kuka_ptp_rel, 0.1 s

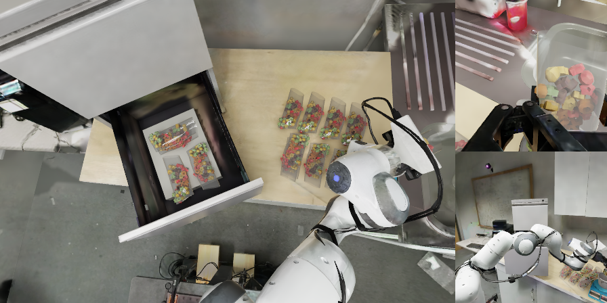R joints -37 49 -14 -72 -71 166 -89, 633 -659 210, 32 -80 -51, -93 -37 -1, 60. Camera 438 -208 952, 24 12 -96, 3 -99 -11

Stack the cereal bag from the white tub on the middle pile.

PTP_REL {A1 -0.05, A2 0.06, A3 0.06, A4 0.07, A5 -0.05, A6 -0.01, A7 0.02}
